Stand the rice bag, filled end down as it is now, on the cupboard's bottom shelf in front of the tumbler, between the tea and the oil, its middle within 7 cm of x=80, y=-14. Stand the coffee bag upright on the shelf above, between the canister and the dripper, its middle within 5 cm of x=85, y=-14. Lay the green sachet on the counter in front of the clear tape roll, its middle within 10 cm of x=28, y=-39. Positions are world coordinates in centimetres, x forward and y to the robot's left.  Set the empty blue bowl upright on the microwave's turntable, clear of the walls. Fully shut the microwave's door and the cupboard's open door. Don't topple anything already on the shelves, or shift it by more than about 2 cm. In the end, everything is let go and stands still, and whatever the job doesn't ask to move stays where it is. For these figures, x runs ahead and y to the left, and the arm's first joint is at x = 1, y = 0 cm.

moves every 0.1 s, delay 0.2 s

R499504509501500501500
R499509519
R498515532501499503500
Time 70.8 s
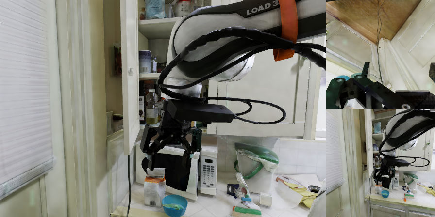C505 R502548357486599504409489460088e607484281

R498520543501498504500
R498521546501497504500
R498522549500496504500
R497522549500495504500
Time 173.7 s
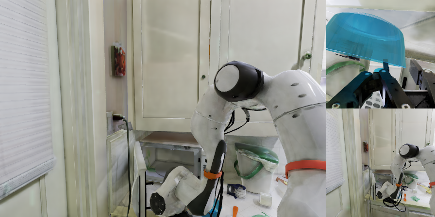C505 R543628454555541572417522551037e559496377

R500505501
R500504501
R500503501
hold
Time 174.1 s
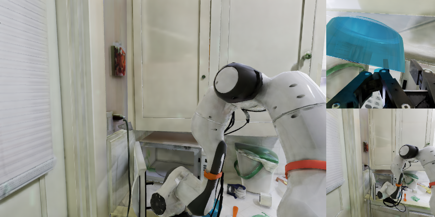C505 R544629455555542572417521551037e559497378

hold
hold
hold
hold
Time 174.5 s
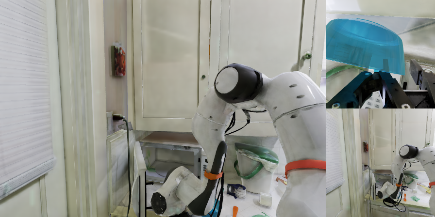C505 R543630455555543572417521551037e559497379

hold
hold
hold
R501499499500500500464
R501499499500500500464
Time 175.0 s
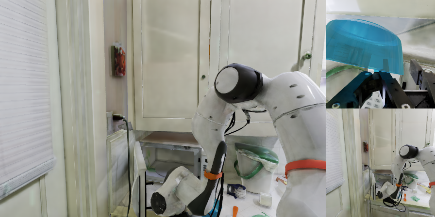C505 R543630455555543572417521551035e559497379

R501499499500500500467
R500499499500500500477
R500499499500500500487
R500499499500500500491
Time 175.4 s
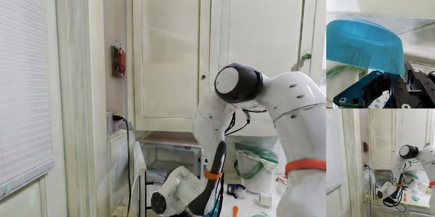C505 R543630455555543572417521551009e560497379

R501499499500500500492
R501499499500500500492
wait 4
R499490500
R497481500
R493467501500499500492
R491455501499498499493
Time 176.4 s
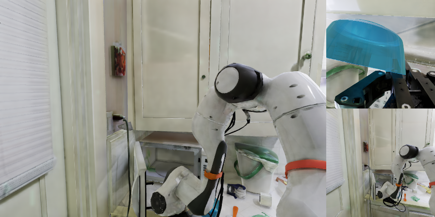C505 R543629455554543572416520551008e560496378

R486456501499494498493
R482460502499490497493
R476470504500485497493
R471479507501481496493
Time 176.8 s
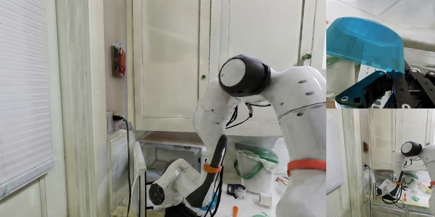C505 R537617458549542576413518546007e561491373

R466484513501477496493
R462487517501476496493
R462488523501477496493
R464488529501479496493
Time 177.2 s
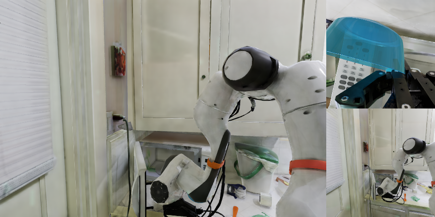C505 R526614461532540586405519527007e561488370

R469490530500482497493
R473492531500485497493
R476495529500488497493
R479497526499490497493
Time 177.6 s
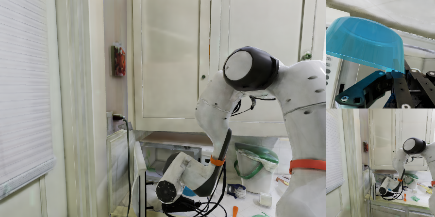C505 R517611468516538591402519510007e562488370

R480501523499491498493
R483503520499493498493
R487504516499495498493
R489504515499495497493
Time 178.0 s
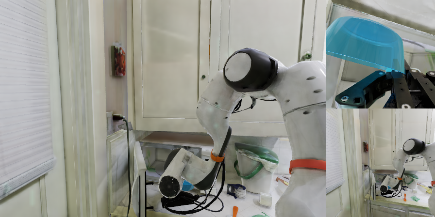C505 R513609473510538592402519502007e563489371

R489503514499495497493
R489502515499495498493
R489502515499495498493
R489502515499495498493
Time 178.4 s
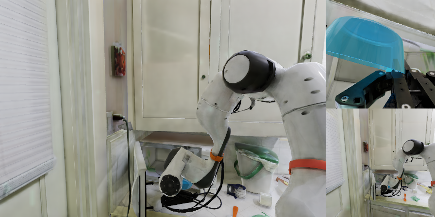C505 R511610475506538592402519499007e563490372

R491503513499497498493
R493503511499498498493
R494503509500498497493
R495503507500498497493
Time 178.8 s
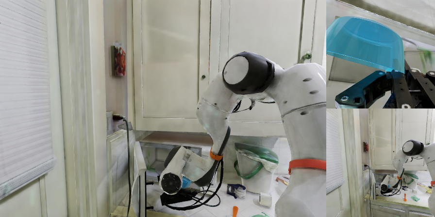C505 R509609477505538592402519497007e563490373

R495502507500498498493
R495502507
R496502506
R496502504
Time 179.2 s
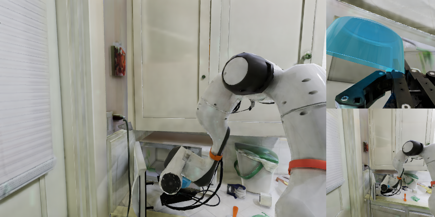C505 R509610478504538592402520496007e563491374

R497501502
R497500500
R498499499
hold
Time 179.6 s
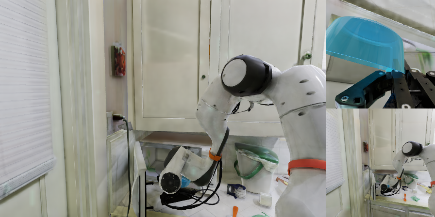C505 R508610479504538592402521495007e563492375

hold
hold
hold
hold
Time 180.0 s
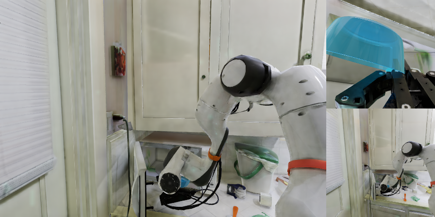C505 R508610479504538592402521495007e563492375

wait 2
R499499509
R497500518
R495501532500499500493
R492504542
R492507537
R491510540499498499493
R490512543
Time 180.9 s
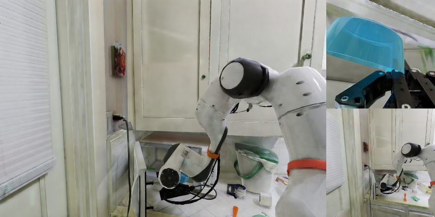C505 R507608489503537593402521495007e563495378

R491510537
R491510541499498500493
R490510544
R491509537
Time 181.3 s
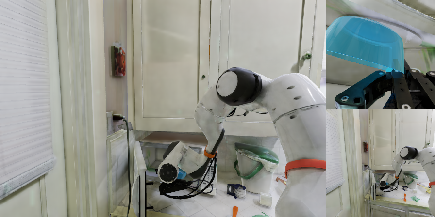C505 R505609498502538593403521493007e563500382

R491510541499498500493
R490511545
R491512544499498500493
R491513542
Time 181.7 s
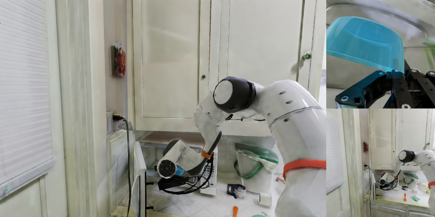C505 R503610508500538592403522492007e562506387

R492515537499498500493
R492515533
R493514530
R493513528500499501493
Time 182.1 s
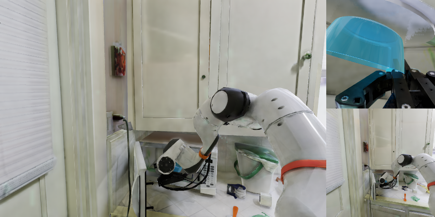C505 R501612519499538592403522489007e562515392

R495511521
R496510514
R496507509500499500520
R496505506500499500520
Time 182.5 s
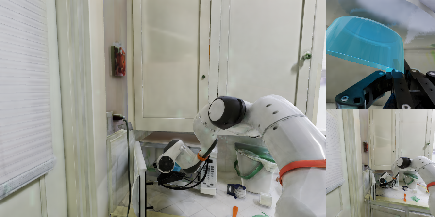C505 R500614523498539592403521489008e562520394

R497503505500500500518
R497503504500500500509
R498504503
R499505501
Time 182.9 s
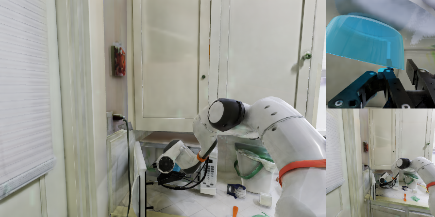C505 R500614525498538592403522488027e561521395

R499503501
hold
hold
hold
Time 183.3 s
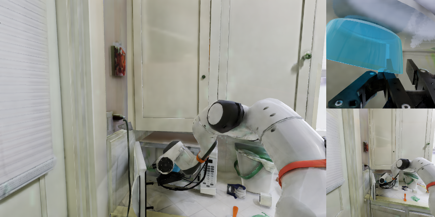C505 R499615525498538592403522488027e561523395

hold
R501494492
R502489486
R503483472
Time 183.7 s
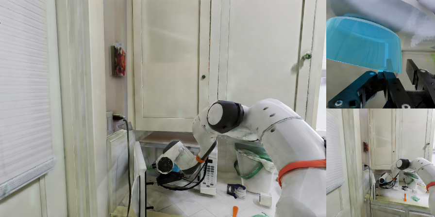C505 R499615525497538592403521488027e561522395

R506477459
R509476459
R514475453501503501500
R519476448501504501500
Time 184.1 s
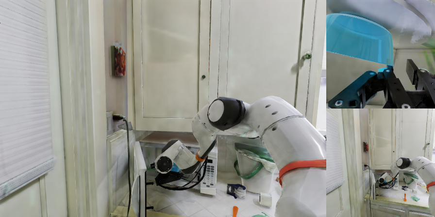C505 R496611518495539592404522486027e561516392

R521479446501505501500
R524480442501505501500
R527481440501506501500
R529481438501506501500
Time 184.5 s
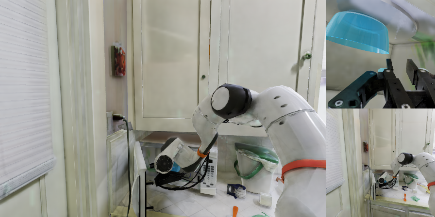C505 R496607507495539592403522486027e562506386

R528484450501506500500
R528484453501506500500
R527485457501507501500
R526487459501507501500
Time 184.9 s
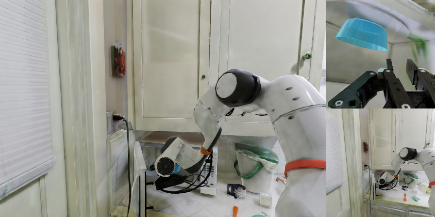C505 R498605496496539592403522487027e562498381

R525487463501506501500
R524488467502506501500
R523489474502506501500
R522490477502506501500
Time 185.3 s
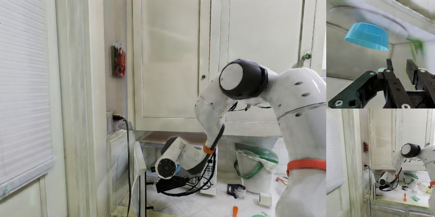C505 R501603487498540592403522488027e563493376

R520491479502505501500
R519491480502505501500
R519491481502505501500
R519491481502506501500
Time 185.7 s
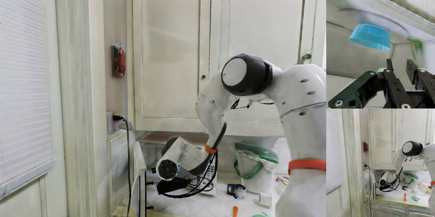C505 R502603484498540592403522489027e563491373

R519491481502506502500
R518491484502505502500
R517492487502505501500
R517492489502505501500
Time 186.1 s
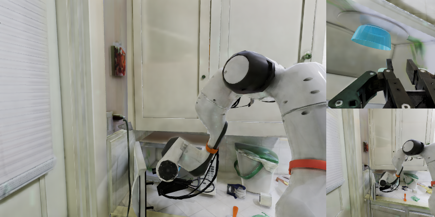C505 R502602481499540592403522489027e563489372

R517493490502505501500
R516493490501505501500
R516493491501505501500
R514494491501504501500
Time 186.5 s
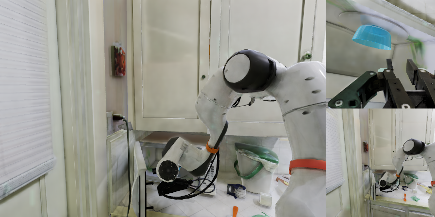C505 R503602481500539592403522491027e563488370

R510495493
R506498496
R503500499
hold
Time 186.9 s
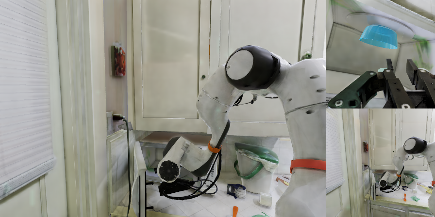C505 R506600478503538592403521494027e563487369

R499502502
R499502502
R498502502
R498502502
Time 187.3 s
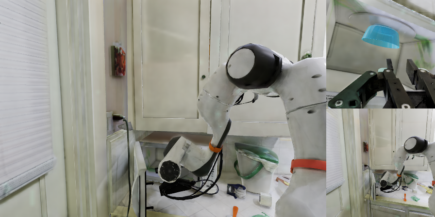C505 R507600478502539592402521493027e564485366

R498502502
R498502502
R498502502
R498502502
R500495496497498501500
R502489491493496501500
R501473478487494503500
R501455467483493503500
R491441457483495503474
R483434449484497502474
R473440445486500502478
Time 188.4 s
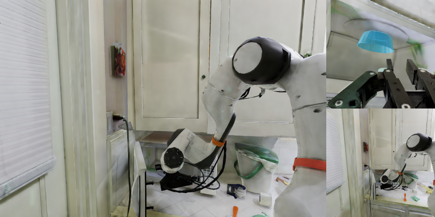C505 R504591471496555583402513487018e566480358

R467449444488502502487
R468462450490503501500
R470472456492504501500
R474477462493505500500
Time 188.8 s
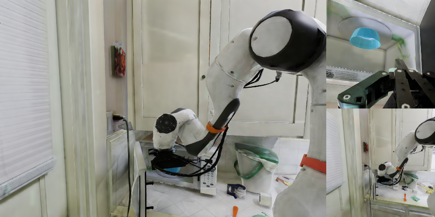C505 R492575457496566575401506489001e566474344

R486485474495504499500
R485486475495504498500
R482486475494505499500
R475484472493507499500
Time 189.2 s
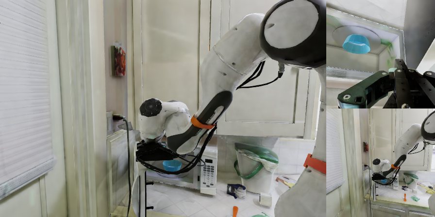C505 R485571450497570571400503493001e565472338

R478484478495505499500
R476485476494505499500
R475488475491506500500
R472490471489508501500
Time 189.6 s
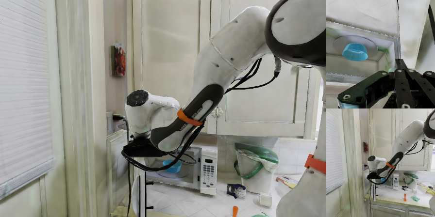C505 R477568442500575566400501500001e564472335

R477492478491506500500
R476502476489505500500
R476512474486505500500
R481514480488504500500
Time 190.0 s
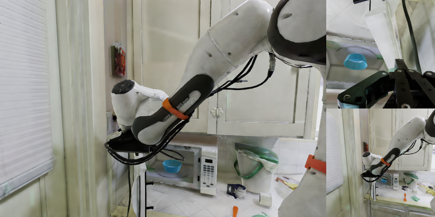C505 R470566432504582557400498509001e562472335

R484524483489503499500
R488533486489502499500
R491530490491502499500
R497529494494502499500
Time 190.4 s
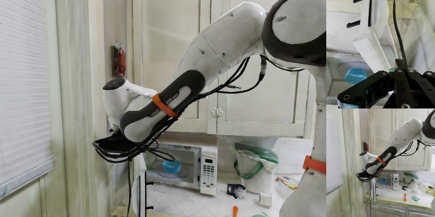C505 R466571427505587549401499512001e561473338

R502525498496502499500
R514517501
R525510504500502500500
R538505507
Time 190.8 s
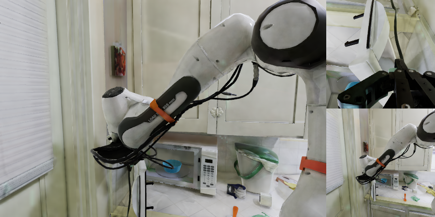C505 R466580425506590543401500513001e560475342

R547501507503502500500
R540497504503501500500
R544495504503501499500
R547495505503501499500
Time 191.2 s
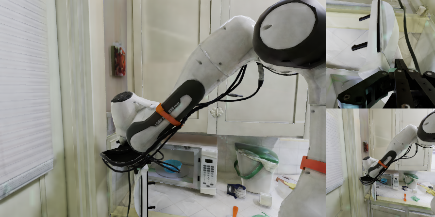C505 R476583428507590543401500516001e562474340

R550495507503501499500
R553495511503501499500
R554494513503501499500
R553494513503500499500
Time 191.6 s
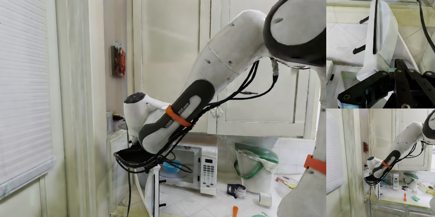C505 R487583431508589544402500518001e564472335

R552494515503500499500
R551495517503501499500
R549495518503501500500
R547495521
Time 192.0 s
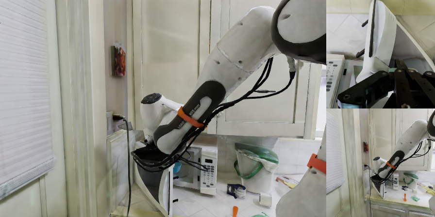C505 R501582437510589545402500521001e566471331

R545495524503500499500
R543495525503500499500
R541496528503500499500
R540496530503500498500
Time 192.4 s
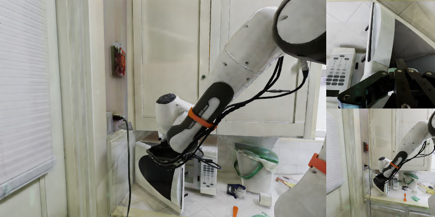C505 R515582445511588546403499524001e568471331

R538497532503500498500
R535499536503499498500
R531500540503499498500
R528500543503499499500
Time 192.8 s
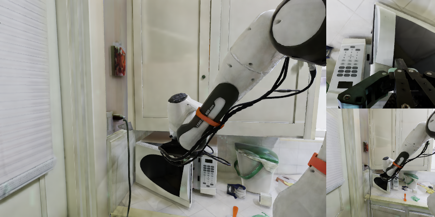C505 R525581452513587547404499527001e570471333

R524500545503499499500
R521500544502499499500
R517500541502499498500
R510500531502498498500
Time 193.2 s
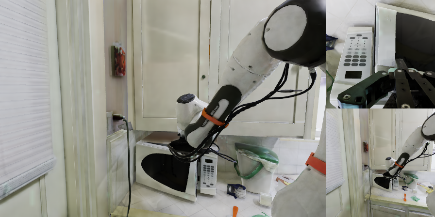C505 R533581462514586549404499529001e571472338

R507500527502498498500
R505500524502498498500
R506499523502498498500
R506499520
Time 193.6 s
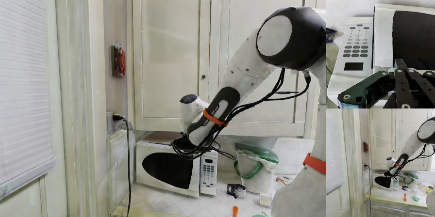C505 R536582469514586549405499530001e572473344

R506499519
R505499518
R504499516501498498500
R505499516501498498500
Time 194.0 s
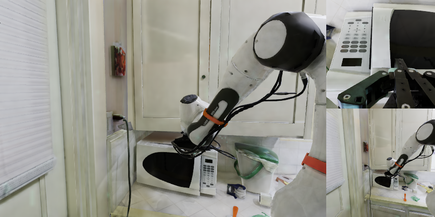C505 R537582473514586549405498531001e572474347

R505499516501498497500
R506499515501498497500
R505499513501497497500
R505498510501497497500
